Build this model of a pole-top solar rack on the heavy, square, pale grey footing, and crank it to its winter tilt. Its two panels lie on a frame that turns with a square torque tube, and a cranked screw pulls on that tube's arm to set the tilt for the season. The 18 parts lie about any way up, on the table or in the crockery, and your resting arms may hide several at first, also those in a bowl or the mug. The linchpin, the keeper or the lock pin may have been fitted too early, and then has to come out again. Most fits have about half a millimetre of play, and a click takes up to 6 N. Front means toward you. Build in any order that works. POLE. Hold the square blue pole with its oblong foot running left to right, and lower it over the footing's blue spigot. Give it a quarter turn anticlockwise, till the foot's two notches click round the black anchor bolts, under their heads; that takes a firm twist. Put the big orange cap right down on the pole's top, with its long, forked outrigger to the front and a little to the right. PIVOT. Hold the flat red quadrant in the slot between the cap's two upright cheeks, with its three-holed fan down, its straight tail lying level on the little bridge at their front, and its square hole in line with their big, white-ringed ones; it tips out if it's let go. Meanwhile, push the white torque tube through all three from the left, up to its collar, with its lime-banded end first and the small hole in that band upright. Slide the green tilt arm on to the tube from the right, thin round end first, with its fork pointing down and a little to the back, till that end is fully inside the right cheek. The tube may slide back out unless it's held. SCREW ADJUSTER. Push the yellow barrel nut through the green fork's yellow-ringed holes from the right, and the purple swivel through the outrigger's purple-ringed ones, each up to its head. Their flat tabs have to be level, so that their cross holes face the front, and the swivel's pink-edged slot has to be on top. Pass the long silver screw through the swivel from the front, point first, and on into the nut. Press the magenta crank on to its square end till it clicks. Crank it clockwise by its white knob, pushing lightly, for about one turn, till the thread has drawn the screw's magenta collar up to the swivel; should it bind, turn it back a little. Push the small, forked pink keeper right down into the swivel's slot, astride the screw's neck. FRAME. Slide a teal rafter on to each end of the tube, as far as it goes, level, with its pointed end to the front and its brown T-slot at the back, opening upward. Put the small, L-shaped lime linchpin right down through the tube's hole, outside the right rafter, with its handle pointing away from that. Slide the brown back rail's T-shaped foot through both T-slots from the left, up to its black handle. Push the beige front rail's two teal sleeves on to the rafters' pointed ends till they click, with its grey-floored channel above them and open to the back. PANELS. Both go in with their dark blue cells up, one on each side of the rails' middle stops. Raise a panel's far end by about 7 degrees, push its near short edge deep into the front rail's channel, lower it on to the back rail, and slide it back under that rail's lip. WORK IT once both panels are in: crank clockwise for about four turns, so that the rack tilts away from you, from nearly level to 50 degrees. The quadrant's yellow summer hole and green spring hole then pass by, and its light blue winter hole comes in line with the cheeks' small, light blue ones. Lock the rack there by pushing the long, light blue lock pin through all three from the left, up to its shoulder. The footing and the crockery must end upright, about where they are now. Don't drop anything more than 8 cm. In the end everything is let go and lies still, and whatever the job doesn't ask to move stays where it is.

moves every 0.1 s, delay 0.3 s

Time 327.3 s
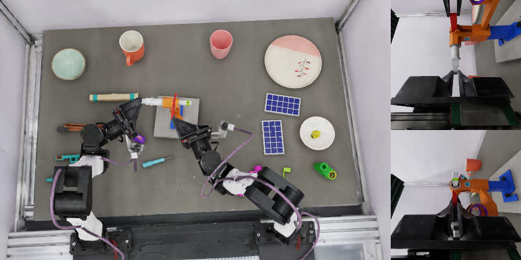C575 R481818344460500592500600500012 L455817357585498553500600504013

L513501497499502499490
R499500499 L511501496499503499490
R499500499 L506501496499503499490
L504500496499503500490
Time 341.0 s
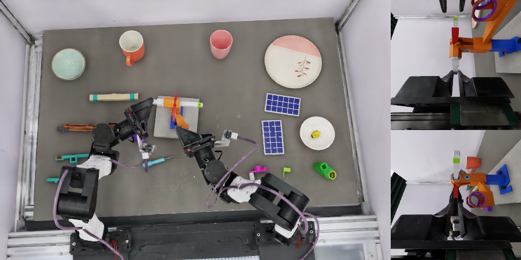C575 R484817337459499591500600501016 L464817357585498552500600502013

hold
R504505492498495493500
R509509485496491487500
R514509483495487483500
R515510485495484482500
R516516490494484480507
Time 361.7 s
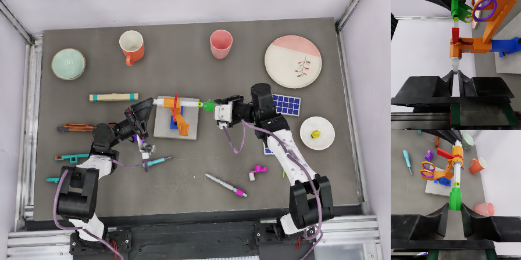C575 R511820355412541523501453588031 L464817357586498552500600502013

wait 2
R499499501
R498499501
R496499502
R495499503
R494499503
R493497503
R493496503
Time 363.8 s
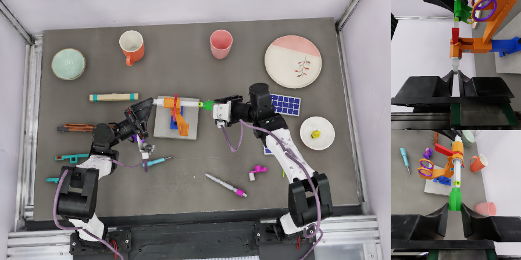C575 R511822356413543524502454589031 L464817357586498552500600502013

R497493500502498501490
R500495500
R502496500502499501490
R505498500
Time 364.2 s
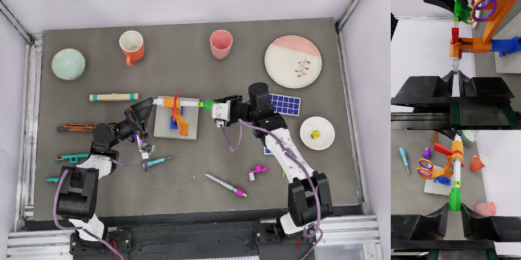C575 R511822356413543524502454589031 L464817357586498552501600502013

R505498500501499501490
R508499500501500500490
R511500500
R511500500
R511500500
R511500500
R511500500
R511500500
R511500500
R508501499
R507501498
R506502498
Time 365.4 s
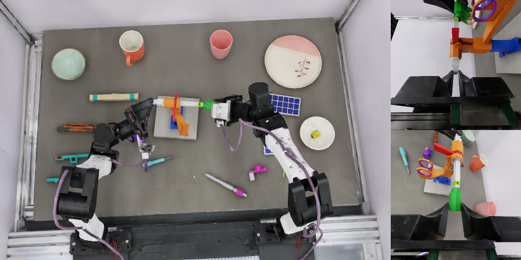C575 R511822356413543524502453589031 L464817357586498551501600502013

R504503497
R503503497
R502503496
R502503496
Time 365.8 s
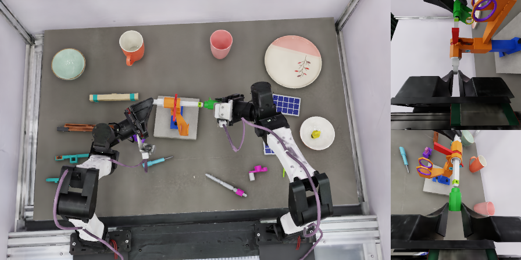C575 R512821357412542524501452588031 L464817357586498551501600502013

R502503496
R502503497
R501503499
R501503500
R501502501
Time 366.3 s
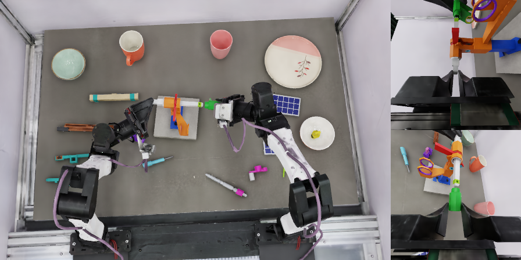C575 R512821356412542524501453588031 L464817357586498552501600502013

R501502501
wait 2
R499500500499502499490
R498499498498502497490
R495497498499502497490
R493493499
R492490500
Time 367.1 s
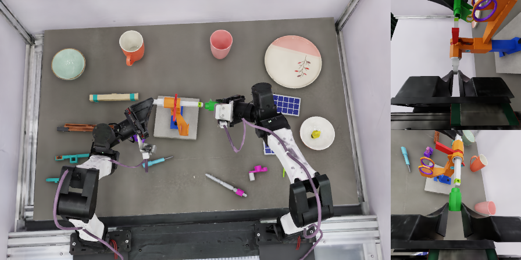C575 R513822356413543524502454589031 L464817357585498552501600502013

R492488501
R494487502
R495487503
R494486503
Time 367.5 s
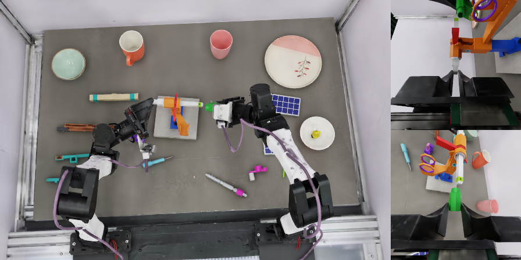C575 R513824355415546524502456590031 L464817357585498552501600502013

R494486503
R494487503
R496489503
R498494502
R500498502
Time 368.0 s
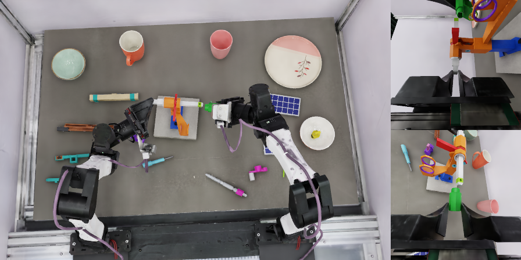C575 R512823355415546525502456590031 L464817357585498552501600502013

hold
hold
hold
R500502500
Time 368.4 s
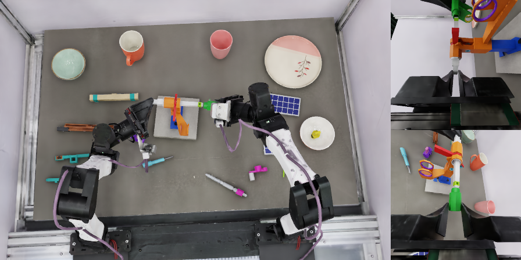C575 R511820355414545526502454589031 L464817357585498552500600502013

hold
R500503500
R501504499498500499490
R500503500
R500503501497500499490
R500503501
R500505500
R501508499497500499490
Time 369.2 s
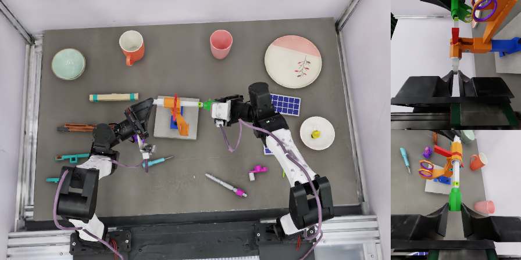C575 R511820355415545526502454589031 L464817357585498552500600502013

R501509499497500499490
R500509500
R500508500
R500507500
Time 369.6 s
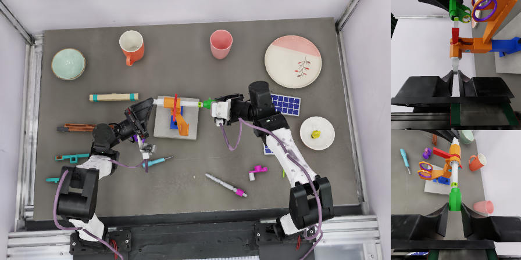C575 R511818356415545526502454589031 L464817357585498552500600502013

R500503500
hold
hold
hold
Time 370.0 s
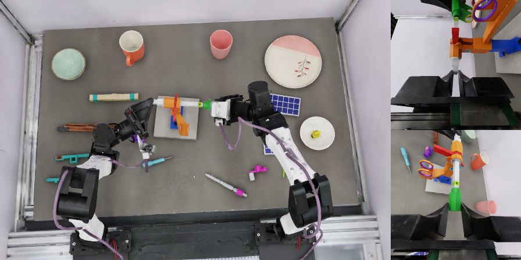C575 R511821356415546524502456590031 L464817357585498552500600502013

R499499500
R498498500
R496498501
R494498501
R492498501
R491499500
R493499500
R495499501
R496499501
